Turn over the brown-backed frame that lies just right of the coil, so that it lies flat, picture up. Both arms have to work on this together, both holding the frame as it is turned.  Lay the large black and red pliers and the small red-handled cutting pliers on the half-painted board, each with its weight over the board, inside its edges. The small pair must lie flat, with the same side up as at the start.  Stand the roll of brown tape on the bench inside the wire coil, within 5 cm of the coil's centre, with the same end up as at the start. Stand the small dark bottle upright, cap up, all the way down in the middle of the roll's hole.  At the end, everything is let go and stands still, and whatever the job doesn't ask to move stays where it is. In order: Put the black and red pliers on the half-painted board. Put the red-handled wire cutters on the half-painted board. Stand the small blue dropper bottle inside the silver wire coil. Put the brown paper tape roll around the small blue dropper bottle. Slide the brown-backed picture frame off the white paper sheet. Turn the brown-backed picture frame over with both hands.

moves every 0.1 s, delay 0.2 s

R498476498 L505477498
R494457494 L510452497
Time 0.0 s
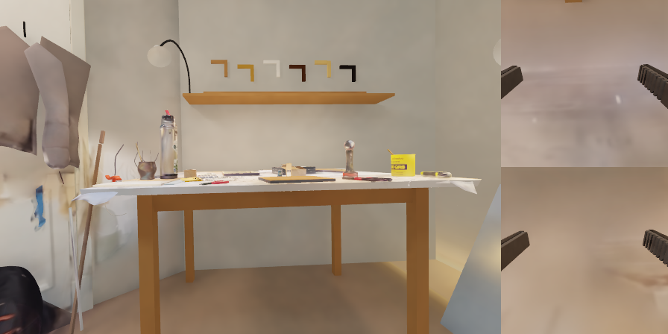C501 R598688388497568574600502502092e605646261 L404699374498567574600500502093e401649245 E500502

R493448494 L512444497
R493449493 L512444497
R494449493 L512444497502500500500
R494448494 L512444497
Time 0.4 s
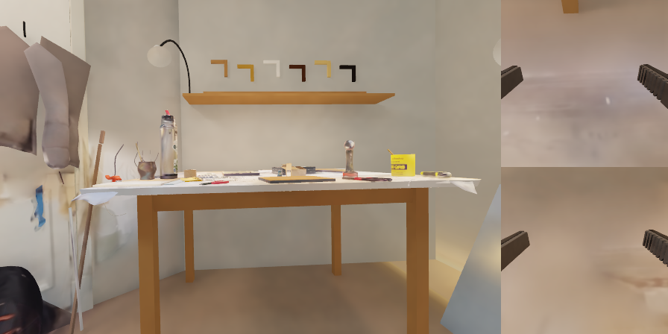C501 R596669387497567574600502502092e604645266 L408682371498568573600500502093e402649247 E500502

R493448495 L511444497
R493448495 L511443497
R494447495500500499500 L512444497502500499500
R494447495 L512443498
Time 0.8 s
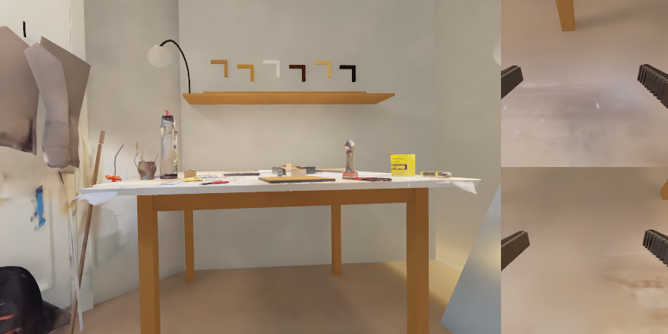C501 R594645384497568574600502502092e603641277 L413660370498567574600501502093e406648256 E500502

R493447495 L512443497
R493446496 L512442497
R494446496 L512442498503500500500
R494446495 L512442498
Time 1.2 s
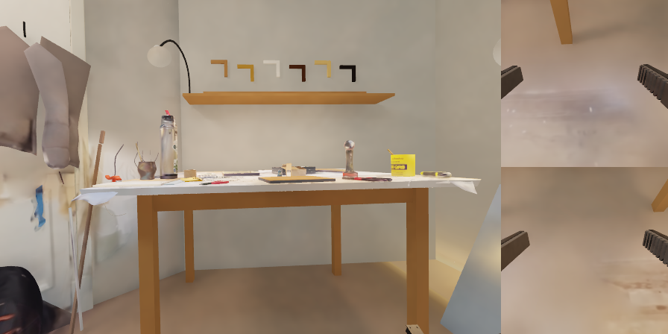C501 R592621383498567574600501502092e602630294 L418637368498567574600501501093e413643273 E500502

R494446495 L512443497
R493446496500500500500 L513442497
R493446496 L513442497
R494446496 L513442496
